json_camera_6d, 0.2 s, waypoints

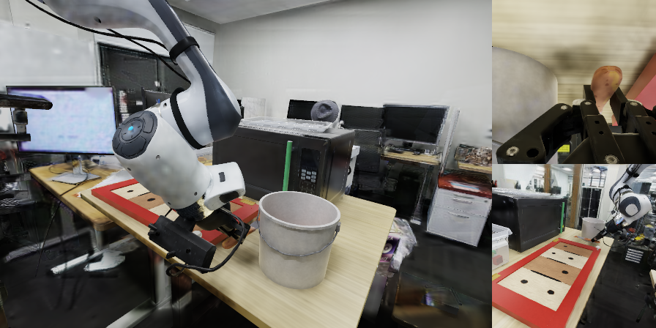R -22 165 547, 35 60 72, -80 -20 56, 23. Camera 354, 5 -96 -27
{"arm": {"position": [-0.022, 0.165, 0.547], "rotation": [-0.479, 0.775, -0.411, -0.804, -0.199, 0.561], "gripper": 0.023}}

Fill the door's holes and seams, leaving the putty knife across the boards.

{"arm": {"position": [-0.025, 0.150, 0.542], "rotation": [-0.476, 0.765, -0.434, -0.814, -0.198, 0.546], "gripper": 0.000}}
